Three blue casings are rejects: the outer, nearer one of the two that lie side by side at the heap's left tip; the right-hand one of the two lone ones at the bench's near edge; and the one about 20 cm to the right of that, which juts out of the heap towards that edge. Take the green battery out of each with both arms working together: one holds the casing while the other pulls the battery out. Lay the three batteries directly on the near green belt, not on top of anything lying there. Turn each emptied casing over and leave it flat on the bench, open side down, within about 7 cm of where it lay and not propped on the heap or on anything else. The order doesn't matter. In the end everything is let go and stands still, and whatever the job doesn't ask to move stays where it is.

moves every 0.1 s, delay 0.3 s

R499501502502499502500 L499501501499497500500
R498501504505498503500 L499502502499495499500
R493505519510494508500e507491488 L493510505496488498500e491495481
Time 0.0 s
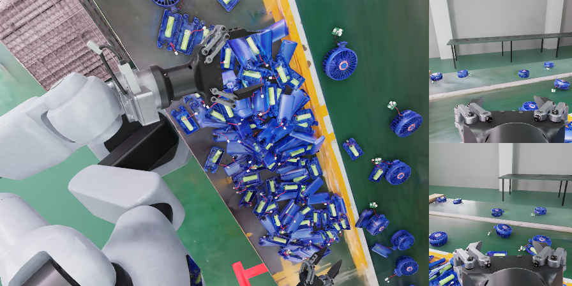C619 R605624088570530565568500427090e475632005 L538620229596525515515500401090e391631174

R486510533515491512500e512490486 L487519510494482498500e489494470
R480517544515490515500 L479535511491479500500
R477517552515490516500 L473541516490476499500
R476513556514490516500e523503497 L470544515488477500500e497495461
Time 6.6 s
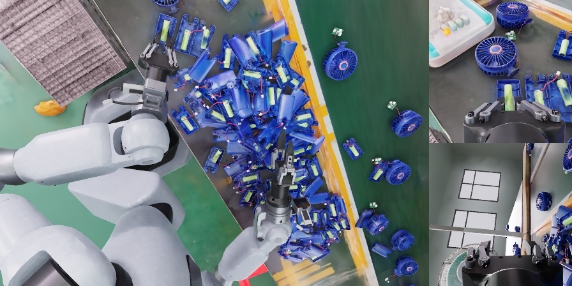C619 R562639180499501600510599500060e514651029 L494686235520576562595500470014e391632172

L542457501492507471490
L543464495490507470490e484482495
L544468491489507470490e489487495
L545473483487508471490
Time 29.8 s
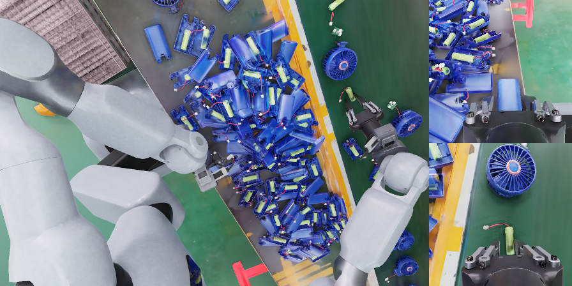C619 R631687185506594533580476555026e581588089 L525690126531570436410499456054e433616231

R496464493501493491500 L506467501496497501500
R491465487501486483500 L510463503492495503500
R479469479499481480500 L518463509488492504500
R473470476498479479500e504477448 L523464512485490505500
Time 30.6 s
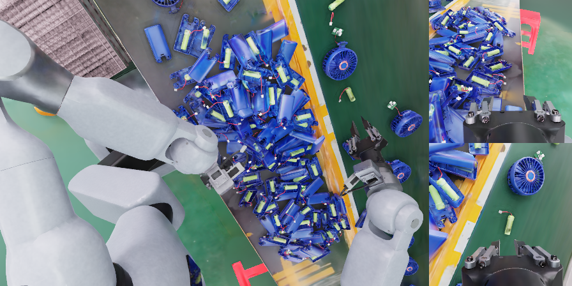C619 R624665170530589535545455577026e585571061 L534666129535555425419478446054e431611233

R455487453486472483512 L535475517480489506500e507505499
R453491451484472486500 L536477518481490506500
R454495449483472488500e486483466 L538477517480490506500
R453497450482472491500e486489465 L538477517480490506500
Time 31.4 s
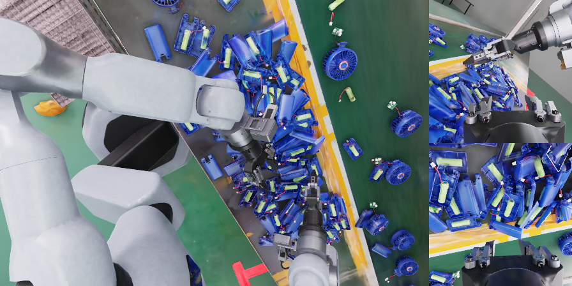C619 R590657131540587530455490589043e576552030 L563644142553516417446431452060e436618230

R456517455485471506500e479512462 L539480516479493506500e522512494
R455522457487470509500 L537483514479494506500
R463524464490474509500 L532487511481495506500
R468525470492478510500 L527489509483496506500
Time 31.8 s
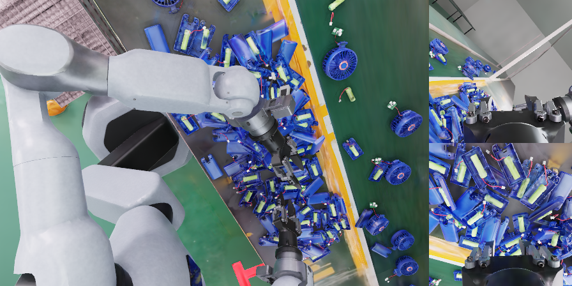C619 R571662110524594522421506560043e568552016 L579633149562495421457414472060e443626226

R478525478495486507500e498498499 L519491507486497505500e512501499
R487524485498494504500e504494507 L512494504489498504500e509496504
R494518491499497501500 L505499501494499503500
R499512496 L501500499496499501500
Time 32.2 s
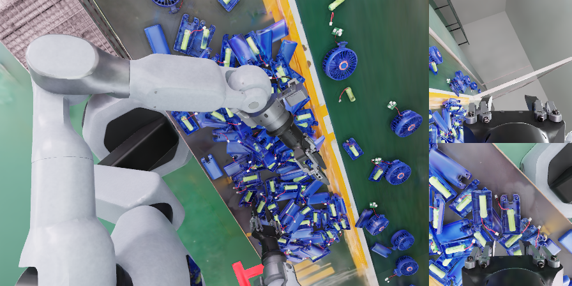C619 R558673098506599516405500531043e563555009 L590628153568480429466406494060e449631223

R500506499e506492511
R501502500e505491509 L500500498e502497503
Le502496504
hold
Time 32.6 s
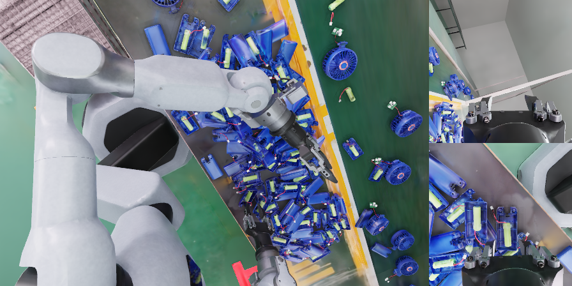C619 R556678096504599516404499529043e565554011 L592628154569478431469405499060e451630223

hold
hold
hold
hold
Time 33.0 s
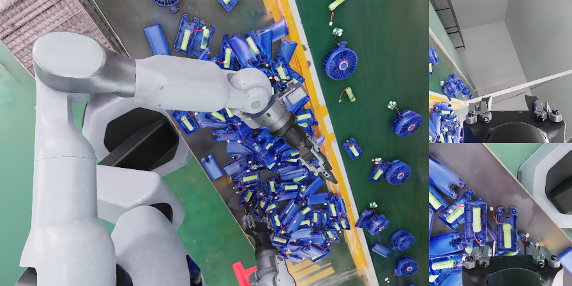C619 R556678096504599515404500529043e565553012 L592628153569477431468405500060e451629224

hold
hold
hold
hold
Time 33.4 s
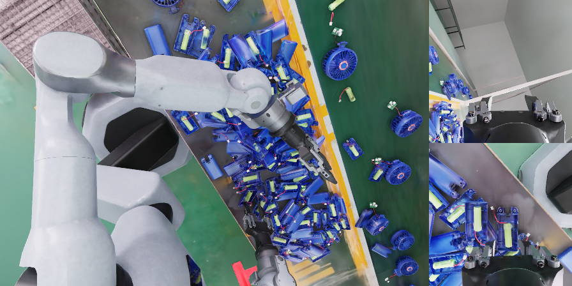C619 R557678096505599515404500529043e566552013 L592627153569477431468405500060e451629224

R500502501500499500477
R500504503499498501477
R499506503499498501485e511485523
R500506503500498500500e511481525
R501506499499497500500
R501506499499497500500
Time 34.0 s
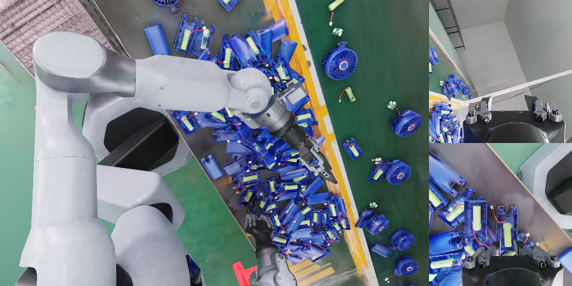C619 R556680097503599516404499527021e568550017 L592627153569477431468405500060e451629224

R500507499e507491517
R498508499e507490520
R500506498
R500506499
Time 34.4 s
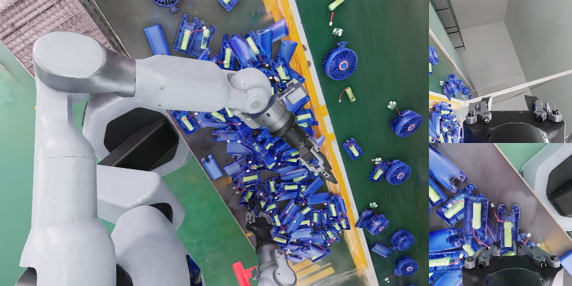C619 R556682098503599516403499524021e571547023 L592627153569477431468405500060e451629224

R499508499
R500507499e505498512
R500506499e504496512
R500505498
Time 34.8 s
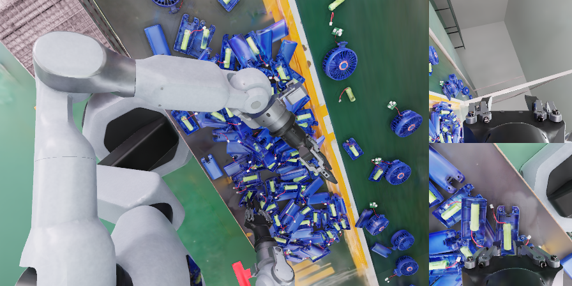C619 R556685098503599515403499524021e573545028 L592627153569477431468405500060e451629224

R500505499
R500506499
R500506499
R500505499
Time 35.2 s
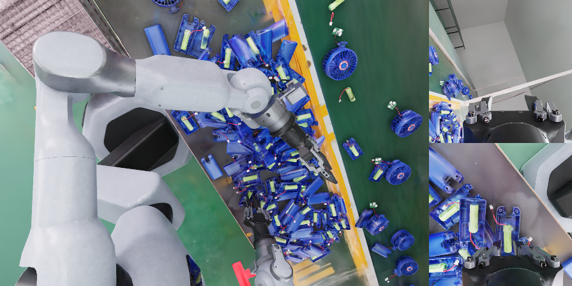C619 R557686097503599515403499524021e574545031 L592627153569477431468405500060e451629224

R500500500
hold
R500499500
hold
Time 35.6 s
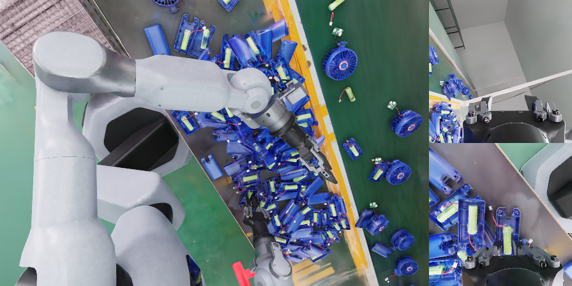C619 R556687097503599515403499524021e574546031 L592627153569477431468405500060e451629224

R500499499500500500479
R500499499500500500479
R499499499500500500486
R499499500500500500486
R499500500500500500486
hold
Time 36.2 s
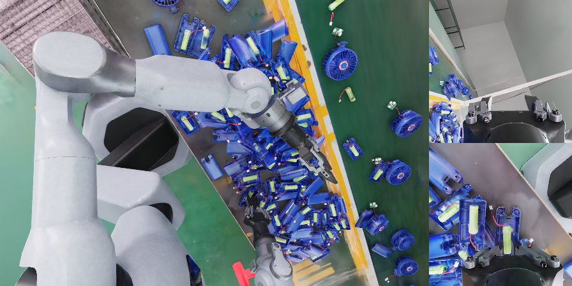C619 R557687097503599515403499524014e574545031 L592627153569477431468405500060e451629224

hold
R498497494
R497494489
R496487488
R497481489
R501468505506502504490e475475478
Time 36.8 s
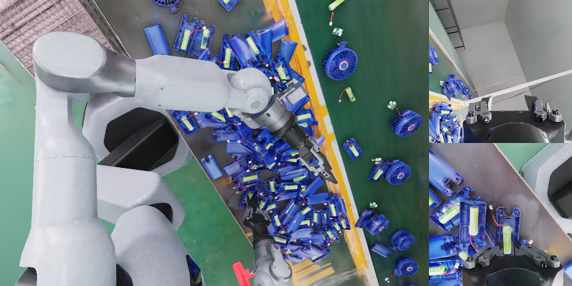C619 R556686095503599515403499524014e572543028 L592627153569477431468405500060e451629224

R504458520511505507490e468473473
R516457536518511510490
R520460546525514515490
R530463546527516516490
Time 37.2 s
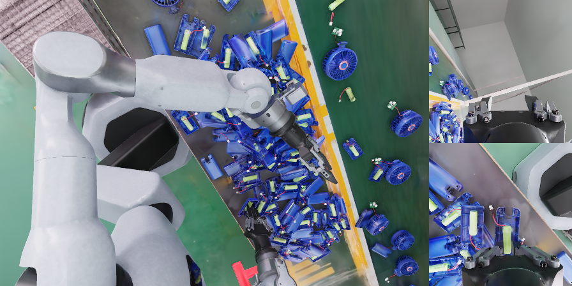C619 R555673097497597522404491527014e563539017 L592627153569477431468405500060e451629224

R533466544526517516490e491523478
R536467542526517516490e497525486
R536469538526517516490
R539469534526517516490
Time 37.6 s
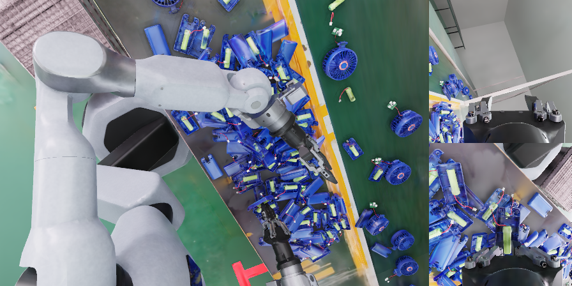C619 R563657117484579559418456536014e555544004 L592627153569477431468405500060e451629224

R540468531526517515490
R544468526526517515490
R543467522526517515490
R540472516523515512490e512522506
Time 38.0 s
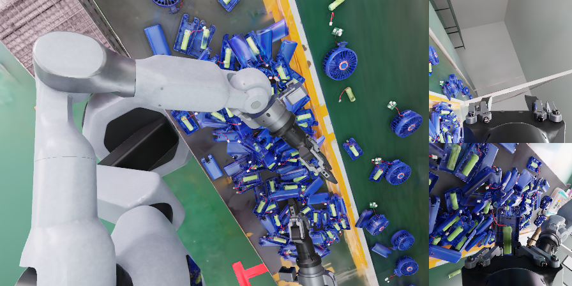C619 R577643133487545589441425529014e556553002 L592627153569477431468405500060e451629224

R534475512520513510490e511521507
R527481509516511508490
R517487508513507506490
R509494507509505504490
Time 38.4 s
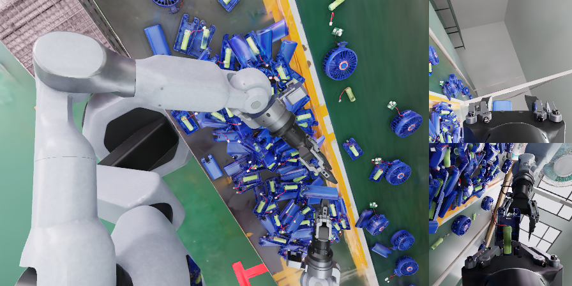C619 R594629141504509600462408510014e561560005 L592627153569477431468405500060e451629224

R504499505505503502490
R500499503
hold
hold
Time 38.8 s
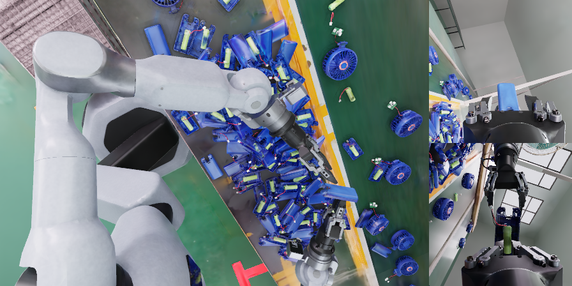C619 R598625143512496599469405500014e565564008 L592627153569477431468405500060e451629224

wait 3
L500499497504502502500
L501499494508503504500
L504494488511503504500
L506494481512504505500e516482514
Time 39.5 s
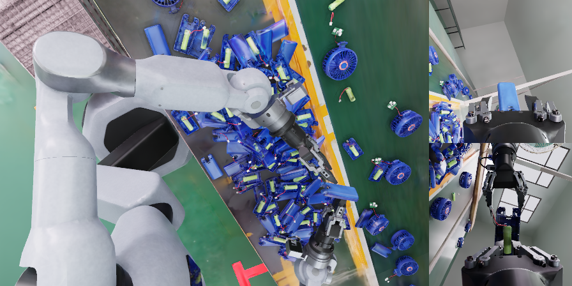C619 R598625144512495599469405499014e565565009 L592628153569482430471404497060e453627225

L507492477509504503500e520484511
L509493477506503502500
L508496479503502501500
L507495483
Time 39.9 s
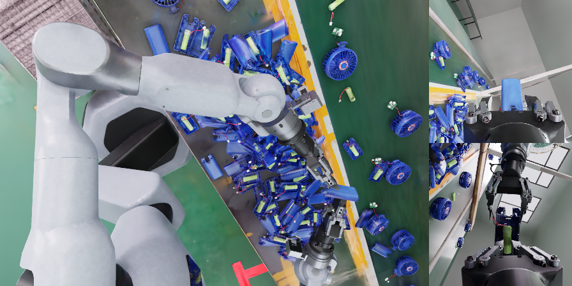C619 R598625144512495599469405499014e565565009 L595627146566496425477404484060e457624228

L506499489
L504500493e509493504
L502501497500500500460e506491505
L500501498500500500460
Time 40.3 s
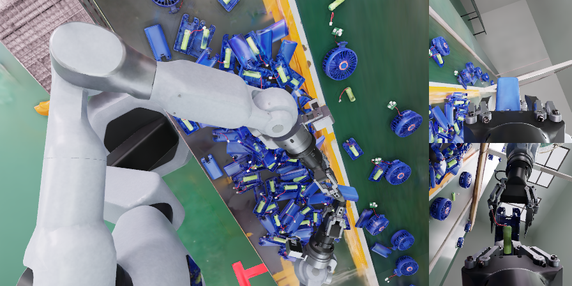C619 R598625144512495599469405499014e565565009 L598625141565498424476404483060e462623229

L500501499500500500460
L500500498500500500460
L500499498500500500460
L500499499500501500460
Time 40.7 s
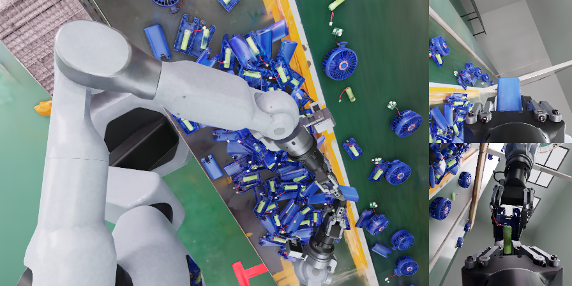C619 R598625144512495599468405499014e565565009 L598626141566498425476404483042e463621229

L499499499
hold
hold
hold
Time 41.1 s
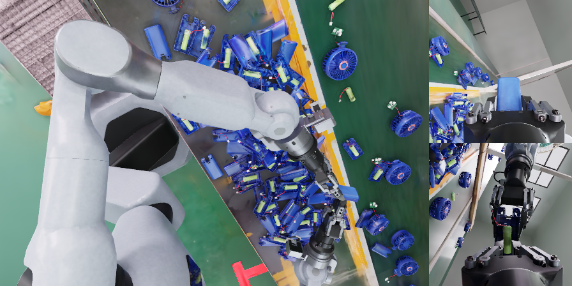C619 R598625144512495599469405499014e565565009 L598626141565498424477404482042e463621229

R500501498
R500501496
R500502491
R500503487
R502505478 L497505502e499491506
R503505471 L494511504502500501490e497489508
R520517479492500499490 L484526492512506502490
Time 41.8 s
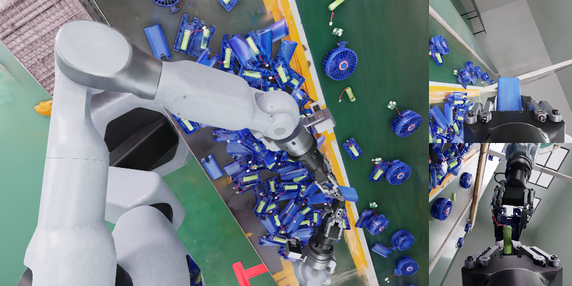C619 R598626141512496599469405500014e563565007 L598626140565497424476404483042e463620230

R535526490484500498490 L477532477520512501490
R544526506476499495490e509489511 L471533464524516499490
R545529517471498494490e517485522 L467533456526518496490
R542520526471497493490 L464530450526520493490e528483503
